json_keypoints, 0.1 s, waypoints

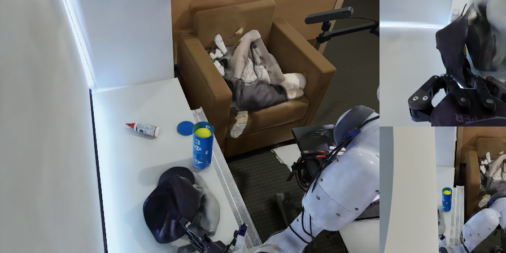R 720 148 85, 63 -77 -7, -4 5 -100, 39. Camera 748 521 973, -8 -65 -75, -99 12 0
{"arm": {"points": [643.7, 240.1, 92.8, 721.0, 146.1, 113.8, 718.4, 149.2, 55.3]}}

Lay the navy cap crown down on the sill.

{"arm": {"points": [644.9, 233.7, 123.7, 721.3, 140.7, 126.9, 720.6, 141.6, 106.9]}}
